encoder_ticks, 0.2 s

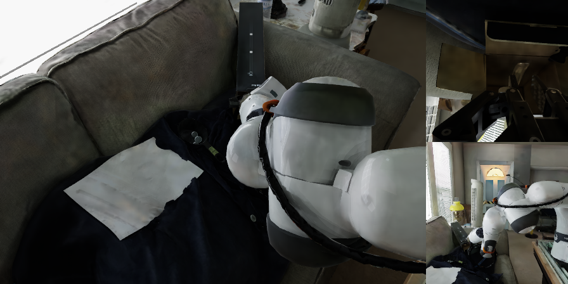R joints 37 89 -50 -106 22 202 61, 680 -252 141, 57 -64 -52, 72 69 -5, 23. Camera 213 398 818, 46 -48 -74, -72 -69 0
2466,3066,1477,840,2302,4345,2747,23

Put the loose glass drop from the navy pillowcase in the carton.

2471,2808,1544,668,2188,4294,2717,23
